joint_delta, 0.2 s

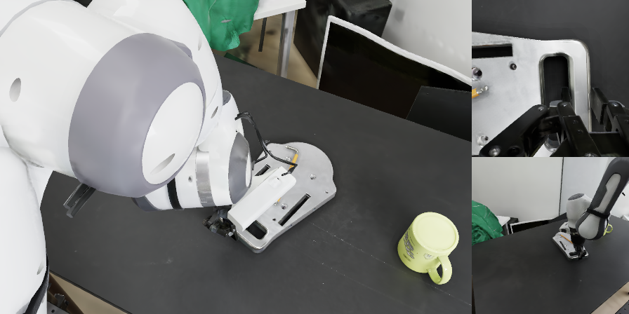R joints 1 27 -3 -138 -28 159 -46, 452 -35 19, -8 -20 -98, -94 34 1, 27. Camera 71 -215 876, 52 25 -82, 44 -90 0

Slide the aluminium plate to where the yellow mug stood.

R493493504493504506494509
